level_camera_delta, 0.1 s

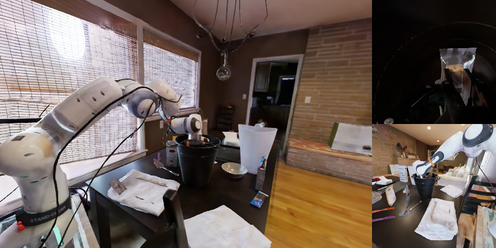R 70 462 846, 2 93 -36, -93 14 32, 21. Camera 549, 1 20 98, 100 -3 0

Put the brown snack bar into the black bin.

R502502502500499500479
